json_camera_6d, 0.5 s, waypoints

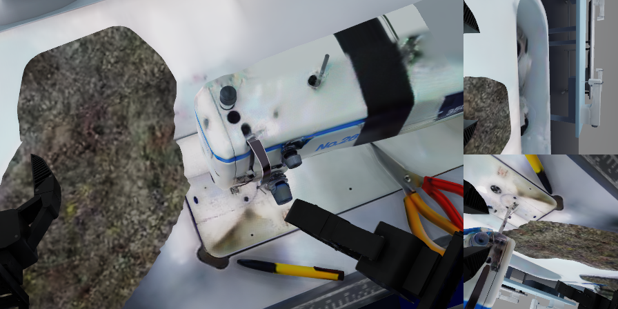R 83 72 651, -70 -31 65, -54 -38 -75, 39. L -286 7 697, -22 -77 60, 97 -22 7, 94. Camera 762, 0 -35 -94
{"right": {"position": [0.083, 0.072, 0.651], "rotation": [-0.477, 0.873, -0.099, -0.536, -0.379, -0.754], "gripper": 0.039}, "left": {"position": [-0.286, 0.007, 0.697], "rotation": [-0.073, -0.595, -0.800, 0.973, -0.220, 0.075], "gripper": 0.094}}

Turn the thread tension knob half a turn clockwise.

{"right": {"position": [0.084, 0.058, 0.643], "rotation": [-0.325, 0.919, 0.223, -0.624, -0.031, -0.781], "gripper": 0.039}, "left": {"position": [-0.286, 0.007, 0.697], "rotation": [-0.073, -0.595, -0.800, 0.973, -0.220, 0.075], "gripper": 0.094}}
